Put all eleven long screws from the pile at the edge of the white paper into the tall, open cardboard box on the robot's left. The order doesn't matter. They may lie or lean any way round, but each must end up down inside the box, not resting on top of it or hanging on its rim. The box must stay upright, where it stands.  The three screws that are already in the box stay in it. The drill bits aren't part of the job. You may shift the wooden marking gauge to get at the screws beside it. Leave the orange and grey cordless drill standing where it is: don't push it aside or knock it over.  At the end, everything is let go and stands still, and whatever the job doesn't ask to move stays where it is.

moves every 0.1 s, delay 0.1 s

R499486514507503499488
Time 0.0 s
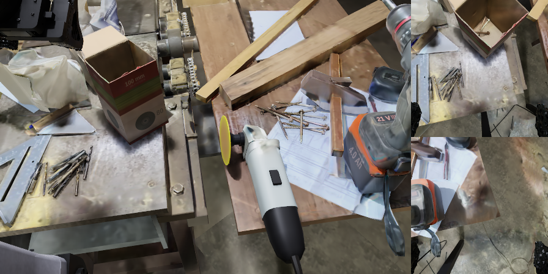C550 R608563328505587548599500489094 L441563350502587549600502492094

R497473528514507499488
R487453543521503496481
R477437553527498493487
R461440555525489493481
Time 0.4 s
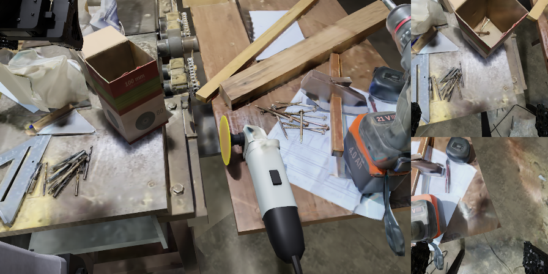C550 R606558335508582556599499487074 L441563350502587549600502492094

R449452552519482495488
R437470546511476496482
R433483542506472497487
R431498537501470496481
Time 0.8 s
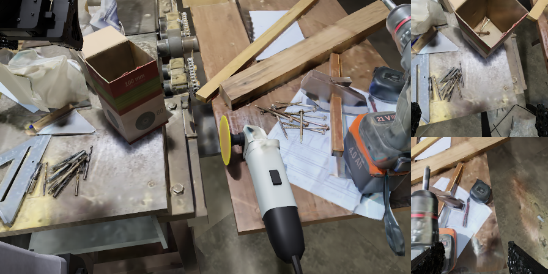C550 R590546351501572569599492507050 L441563350502587549600502492094

R431504532499469495487
R428506526499468494481
R426506521499468493488
R428512520498471492494
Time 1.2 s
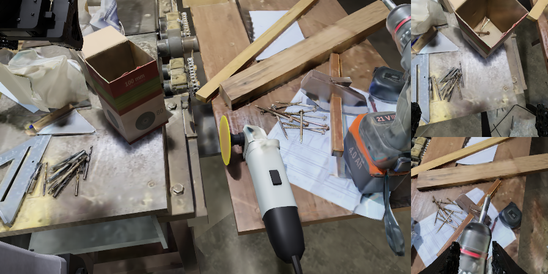C550 R567547363481573565591488539026 L441563350502587549600502492094

R430518521498473492500
R439530527496478491500
R447536535497483490500
R458544543497489490500
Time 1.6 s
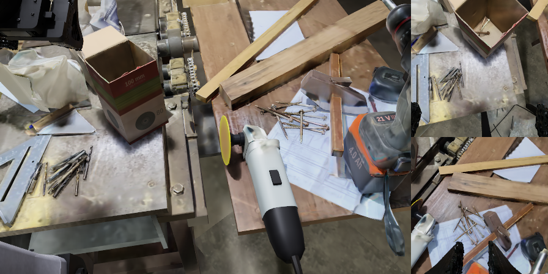C550 R544555370469578554575486564023 L441563350502587549600502492094

R466548548498493490500
R472552548499496490500
R474554546499498490500
R473557541499498491500
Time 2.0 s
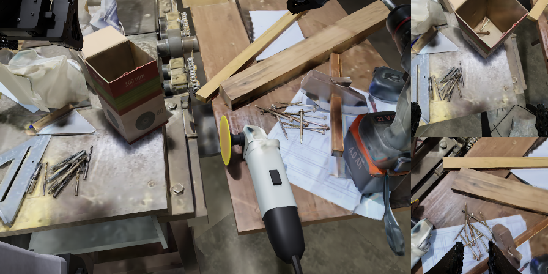C550 R532574382472586543568486572023 L441563350502587549600502492094

R472561537498498491500
R473565531497498491500
R473569526496498491500
R481566517494500493500
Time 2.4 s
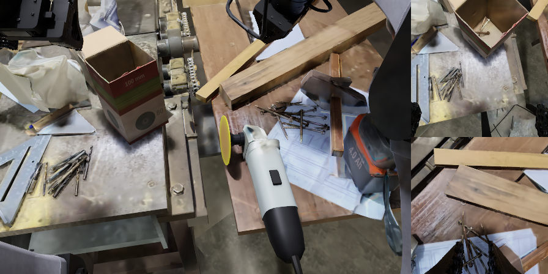C550 R524595391479591537563484576023 L441563350502587549600502492094

R490565510491501495500
R502559504489503496500
R509556501488504497500
R511548499489504497500
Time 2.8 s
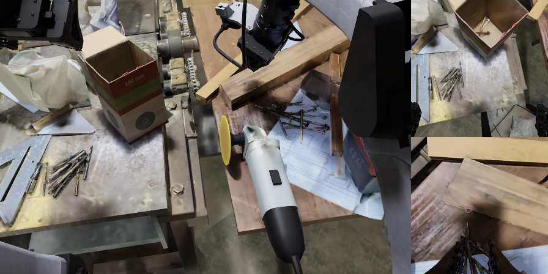C550 R520613394483595528561488578023 L441563350502587549600502492094

R512541498490504498500
R511527499493504499500
R509517499495503499500
R505511499497503500500
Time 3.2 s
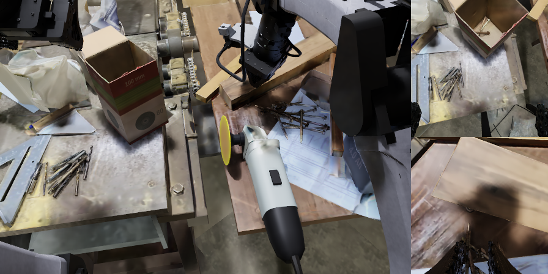C550 R522623394486597521562492578023 L441563350502587549600502492094

R503509499497502500500
R503509498497502500500
R503509498497502500500
R503509498497502500500
R503508498
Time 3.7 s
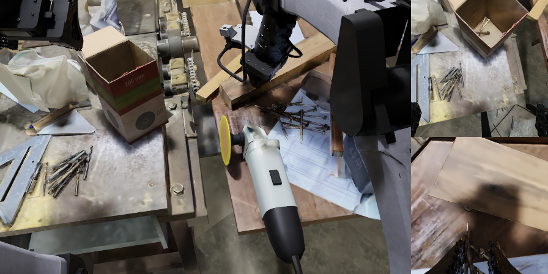C550 R522623394486597520563493578023 L441563350502587549600502492094

R502505499
hold
R500498499
R499497499
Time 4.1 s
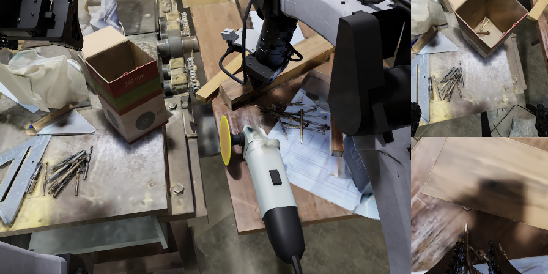C550 R523626394486597519564494577023 L441563350502587549600502492094

R499497499
R499497500
R499497500
R499497501
R499497500
R499498500
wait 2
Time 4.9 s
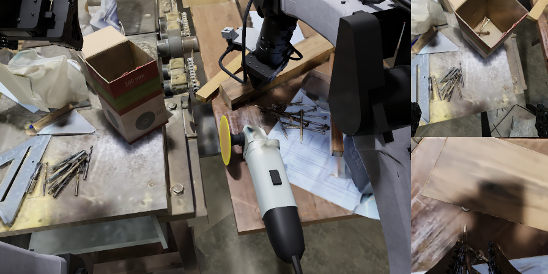C550 R523625394486597520564494577023 L441563350502587549600502492094

hold
R500520494495500499500
R500540490491500497500
R501545489490500497500
R501544489490500497500
R501530491493500498500
R500519493495500499500
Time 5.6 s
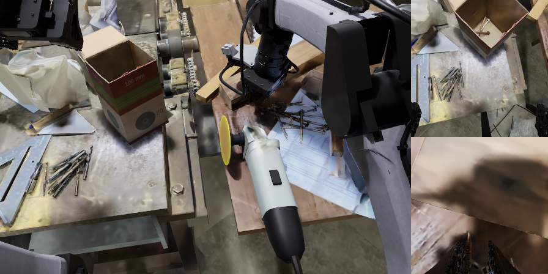C550 R524635393488599512564499577023 L441563350502587549600502492094

R500513494497500499500
R500511494497500499500
R500511494497500499500
R500511494497500499500
R500511494497500499500
R500511494497500499500
R500510494497499499500
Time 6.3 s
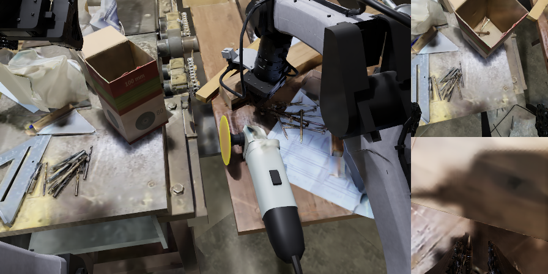C550 R524637392488599511564499577023 L441563350502587549600502492094

R499509495
R500506497
R500502499
hold
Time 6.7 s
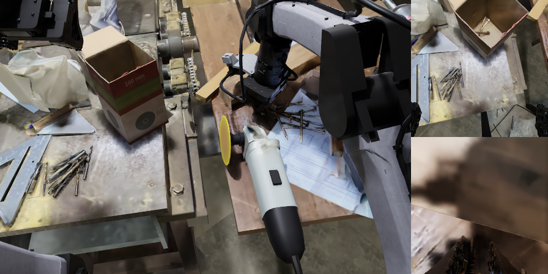C550 R524640391489599508564501577023 L441563350502587549600502492094

hold
hold
R500497500500500500488
R500496500500500500488
R500496500500500500491
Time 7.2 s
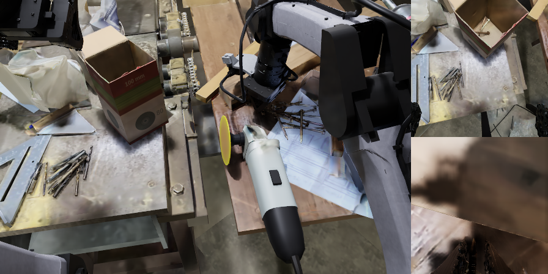C550 R524640391489599508564501577014 L441563350502587549600502492094

R500496500
R500496500
R500496500
R500496500
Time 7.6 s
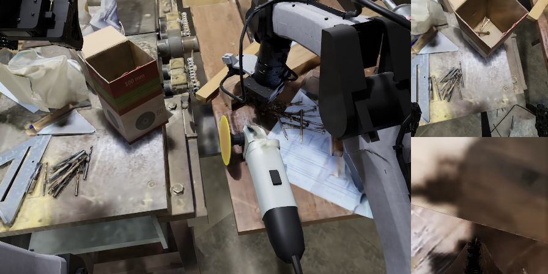C550 R524640391489599508564501577006 L441563350502587549600502492094

R500496501
R499496501501500500495
R499496502501500500495
R499497502
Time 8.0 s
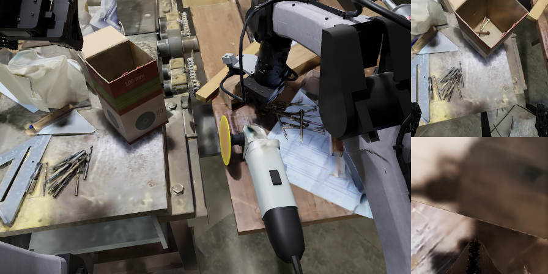C550 R524639391489599507564501577005 L441563350502587549600502492094

R500498502
R500499502
R501494503502500500497
R501490504503500501497
R502477498503502501497 L505498519507502500483
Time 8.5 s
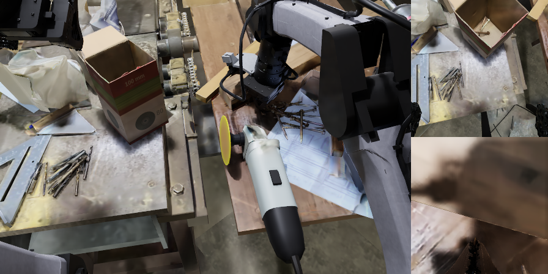C550 R524639391489599508564501577004 L441563350502587549600502492094

R503464492502503501497 L509496538515504499483
R504450484501511502497 L518498556521506498475
R505437478500518503497 L527499566526509497483
R501439484501528506497 L536500566527511496475
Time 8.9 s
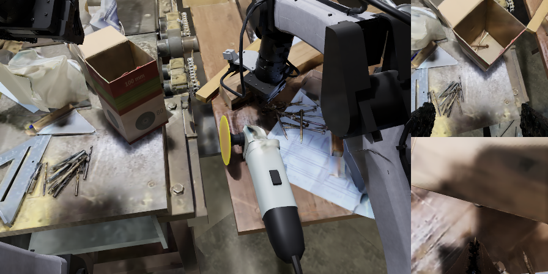C550 R524634389489599507567502574004 L444566358504582557599503489066

R496449493502535508497 L540499563528511494483
R494465497499540510497 L544498556528512493485
R493474499498542511497 L547498551527512492493
R493473501498544512497 L552497543527513491500
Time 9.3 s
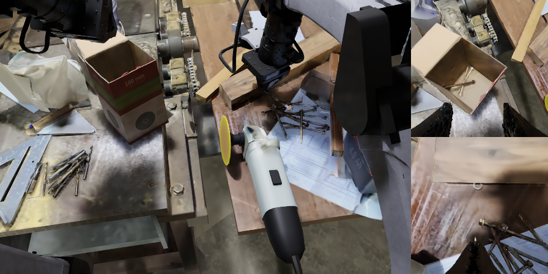C550 R524623387486598512586506550004 L455573373514571569597503477041

R492469504499544513497 L555496537528514490500
R492464505500544513497 L557496529528515489500
R491460506500544513497 L558494522528515488500
R492457507501544513497 L559490512529516486500
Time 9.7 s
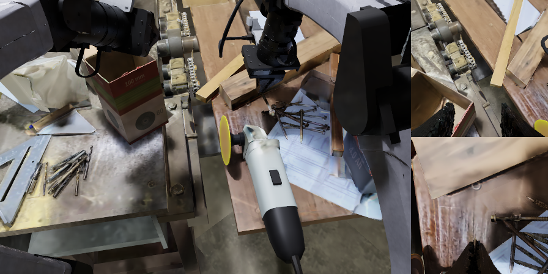C550 R522622386483598512598516511004 L471581380529557577593502464040

R492456506500545514497 L561488505529516485500
R492457504499544514497 L559487493529517484500
R493457505499544514497 L556483485529517483500
R492456504499541515497 L550489483524515485500
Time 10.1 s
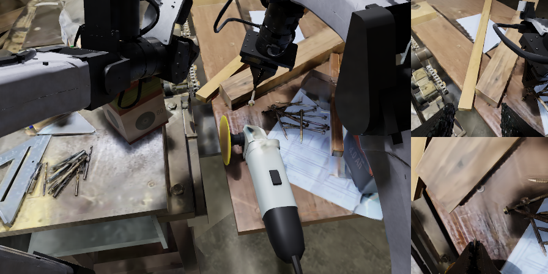C550 R520617387480597515592524469004 L488589377546539579586501449040

R492456503499539515497 L546493484520513487500
R494457504501531512497 L535498498512508491500
R497459505503525509497 L525505509506503495500
R498464504504516506497 L517509513500501498500
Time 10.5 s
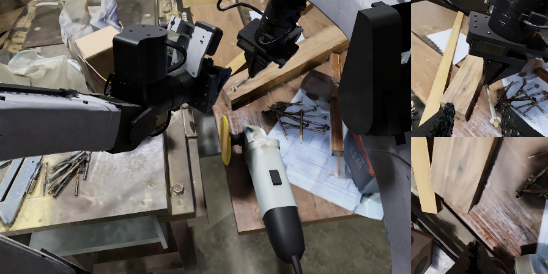C550 R517613388476595518573530439004 L501596372559528576579501439040

R499469502505510504497 L514512511497501500500
R500471501505505503497 L511499509
R500473501506503503497 L508488508502500497500
R500473501506502503497 L505485507503499497500
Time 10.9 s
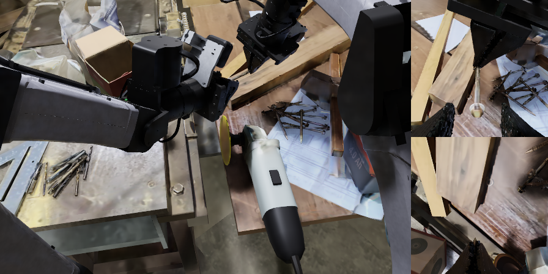C550 R517611388476595519566531432004 L504604373559534573578499437040

R500473501506502502497 L505485507503499497500
R500476501506501502497 L505485507503499497500
R500485502504501501497 L505485506503500497500
R500496501 L504488505503500498500
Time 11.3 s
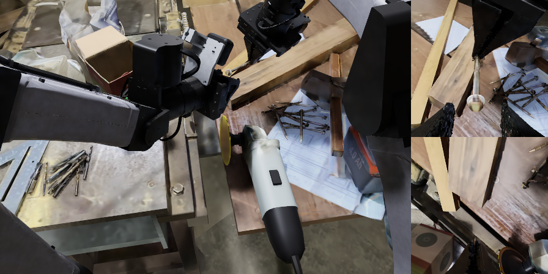C550 R517604388474594524565535432004 L504602374560533573578498437040

R500505500 L501494503
R500507500 L501497502
R500507500 L501498502
R500507500 L500498501
R500507500 L500498501
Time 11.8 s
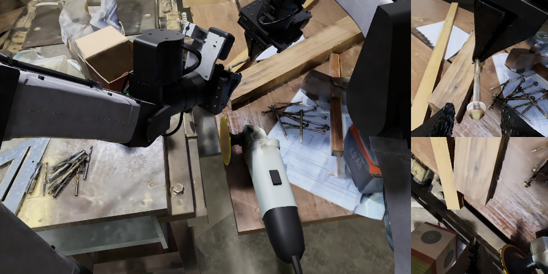C550 R517603388474593525564536433004 L505601375560531574578498437040

R500507500 L500497501
R501507500 L500497501
R501506501 L500498501
R500505501 L500498501
R500504502
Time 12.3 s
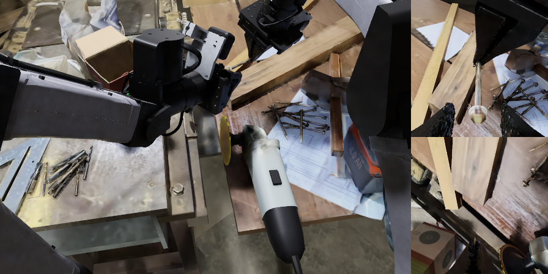C550 R517603388474593524564536432004 L505600375560531574578498437040

R500504502
R500504502
R500504502
R500504502
R500503501
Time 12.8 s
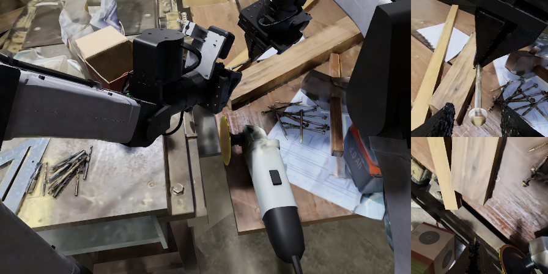C550 R517604388474594524564535432004 L505600375560530574578498437040

hold
hold
hold
L500500500500500500460
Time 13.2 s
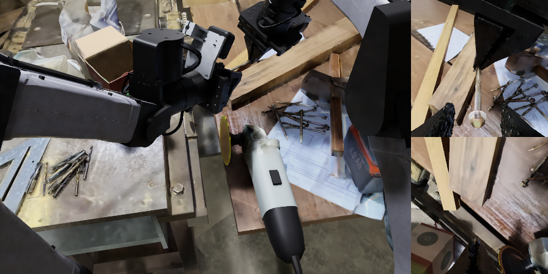C550 R517605388474594524564535432004 L505600375560530574578498437040

L500500500500500500460
R500499501500500500520 L500500500500500500483
R500499501500500500520 L500500500500500500489
R500499501500500500514 L500500500500500500489
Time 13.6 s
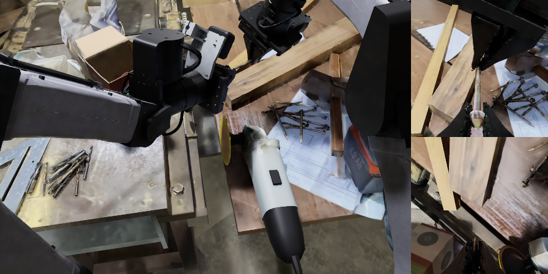C550 R517605388474594524564535432015 L505600375560530574578498437012

L500500500500500500489
hold
hold
R509487502504500501500 L495500494499501501490
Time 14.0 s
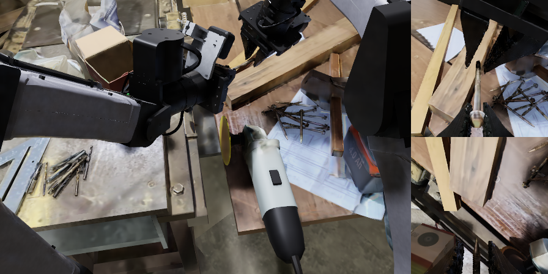C550 R517604388474594524564535432023 L505600375560530574578498437012

R517477503507500502500 L491501487498501502490
R517478503507500502500 L482507475493502505490
R513478502507499502500 L472512464488502509490
R512482502511491495500 L465522467476501518490
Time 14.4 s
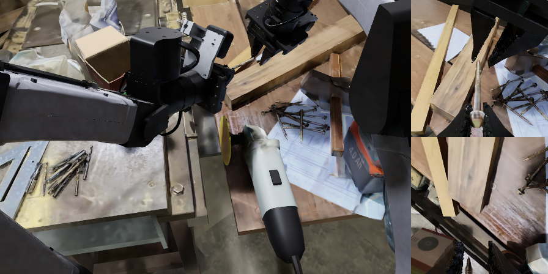C550 R521605389475594525563535431023 L503598373559531574578499438012

R514488502514482489500 L466533474464501526490
R522496498515477482500 L470526481460502528490
R529501497515476477500 L470513481461503527490
R533504493513475475500 L464509472462504526490
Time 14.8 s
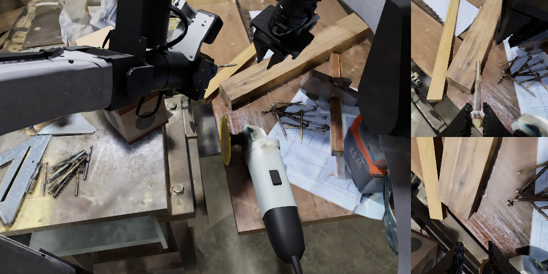C550 R525608388480595525576532443023 L496595373551554567580500440012

R534503492513475475500 L460506463462504526490
R533505494513477477500 L454499457464505525490
R532506497514479478500 L451492454467506524490
R527507501514483483500 L444488455470506522490
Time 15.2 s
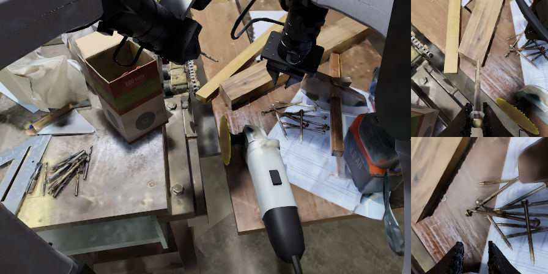C550 R533617382495597525592515463023 L488585373539577551579501438012

R524509502514486487500 L440485456472507521490
R520505515519490492500 L438487471479506519490
R517499526525493495500 L439487484486507516490
R516503509516495496500 L437496483486505515490
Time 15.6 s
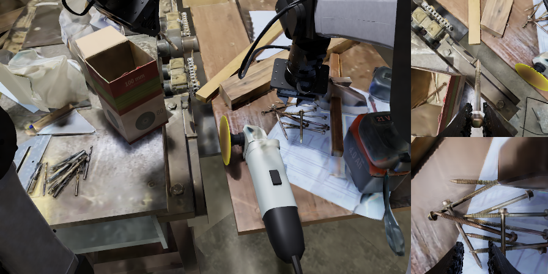C550 R539627380502595530597506477023 L471573373526587542577507437012

R516508485504496496500 L436501478484504514490
R512500483500497497500 L445500489490503511490
R509492490502498497500 L456495504499502507490
R507485499504499498500 L475499502499503504490
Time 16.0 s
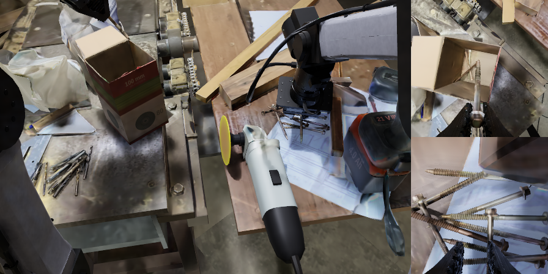C550 R542634377503595531598503480023 L452568377515589542577516439011

R506484499505499499500 L489503495497503502490
R506484499505499499500 L498506491495503501490
R506484499505499499500 L500507490494503501490
R505486501504500499500 L500507490494502500490
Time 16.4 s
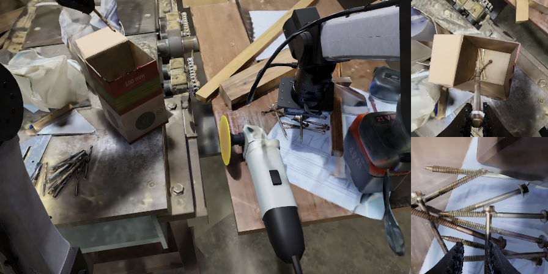C550 R542633376503595531598503481023 L447567379514588545576519439011

R504491503503500499500 L500507490494502500490
R502498501 L500508489494501500490
L500506490495501500490
L500505492496501500490
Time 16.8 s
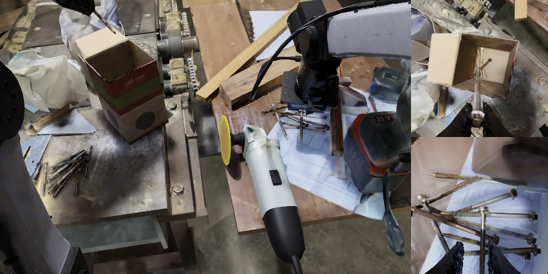C550 R543630376504594535598503482023 L447567378514589543575519437011

L500504494497500500490
L500503496
L500502498
hold
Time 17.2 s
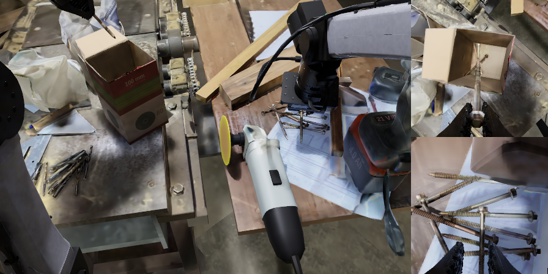C550 R543630376504594535598503482023 L447568377514590541575518436011

hold
hold
hold
hold
hold
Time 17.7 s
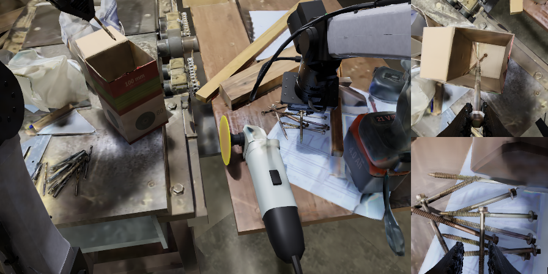C550 R543630376504594535598503482023 L447569377514591540575517436011

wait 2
R500501500500500500492 L498511504496501502490
R500501500500500500492 L497524508491503505490
R500501500500500500495 L497544514485504507490
L498558518480506509490
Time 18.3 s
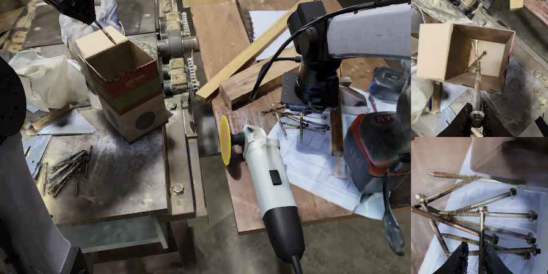C550 R543630376504594534598503482015 L447572377513593536575515435011

L500559519481507509490
L503554517484508510490
R501505498498500500500 L505547515488508509490
R503511496497500500500 L506543515490507509490
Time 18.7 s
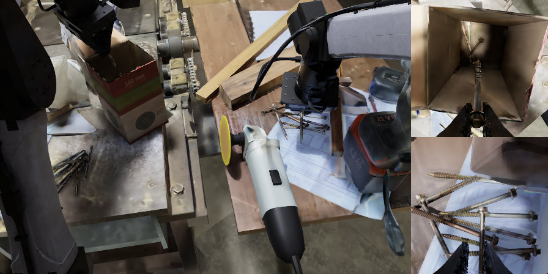C550 R543630376504594535598503482015 L446593384507599515571506430011

R503516495495500499500 L506541515493507508490
R503521494494500499500 L506541515495506507490
R502522494494500499500 L507535521501505504490
R502525494493500499500 L507534526506504502490
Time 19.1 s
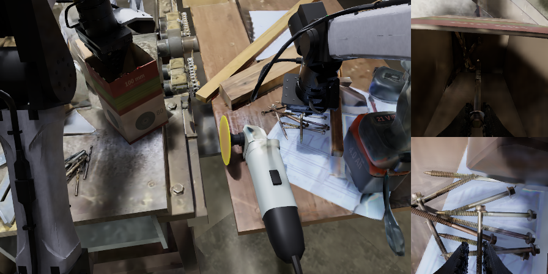C550 R544631376504594534598503481015 L448605387501600505568503426011

R502523494494500499500 L505531512502503501490
R501519495495500499500 L505528495495503501490
R501516496495500499500 L504517493495503501490
R501514497496500499500 L504509497497503501490
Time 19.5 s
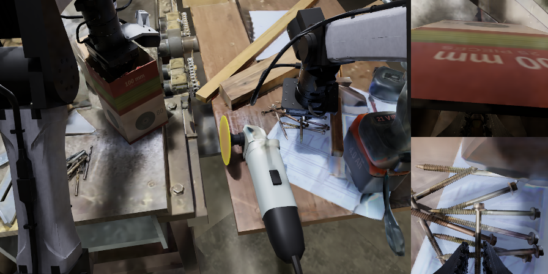C550 R544633375504595532598502481015 L448614388501600504567502426011

R501514497496500499500 L504506500499503501490
R501514497496500499500 L504506500499503501490
R501512497496500500500 L504506500499503501490
R501506499 L504505501499503501490
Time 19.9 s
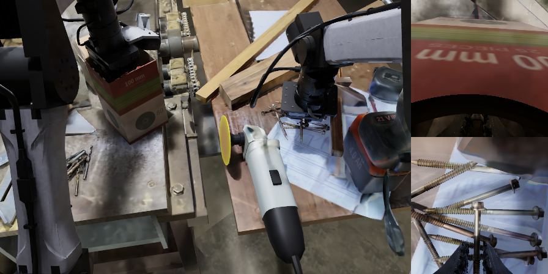C550 R544636374505595529598501481015 L449614387501600503567501426011

L504504501
L502504501
L500504501
R499498501 L499503501
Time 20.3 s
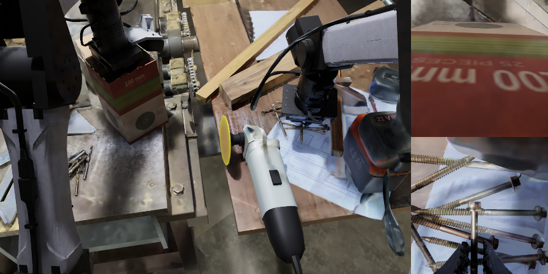C550 R545637374505596528598500481015 L450615387501600502565501424011

R499498501
R499498500
R499498499
R499499498
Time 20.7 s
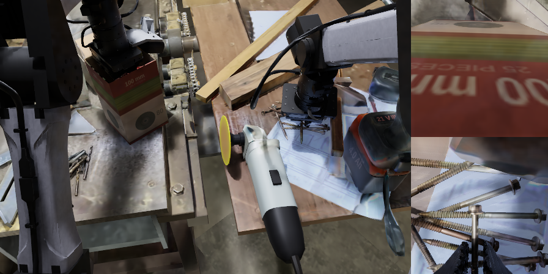C550 R545637375505596529598501481015 L450616387500600502565501424011

hold
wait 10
R500499501 L500499501501500499514
R499500501 L500499501501500499512
R499500501501500500493 L500499500500500500509
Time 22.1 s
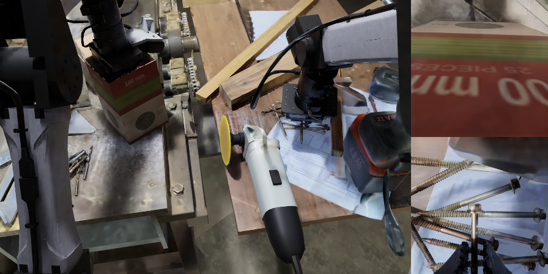C550 R545637375505596528598500481015 L450616387500600502565501424017

R500500500501500500493
hold
hold
hold
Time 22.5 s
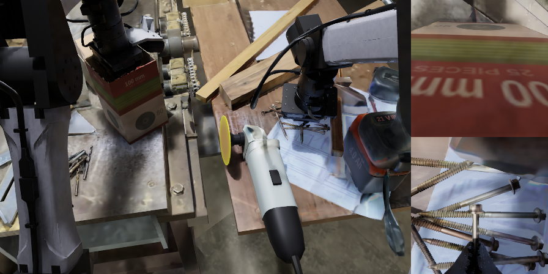C550 R545637375505596528598500481005 L450616387500600503565502424022

hold
R500501499500500500496 L500492492497500500500
R500501499500500500495 L500484485493501500500
R499494500501500500500 L502467485497500497500
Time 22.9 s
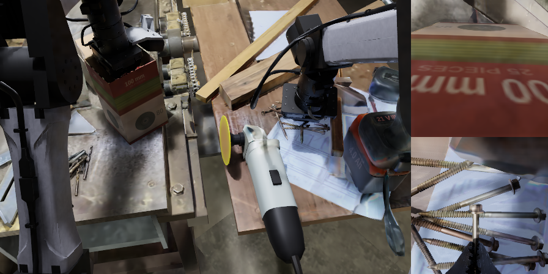C550 R545637375505596528598500481004 L450614388500600503565502424022

R499488502503500500500 L505456486500499493500
R498479503505500501500 L512447495510497487500
R498469504507500501498 L519436505521494482500
R497460498505501501498 L528436514530492478500
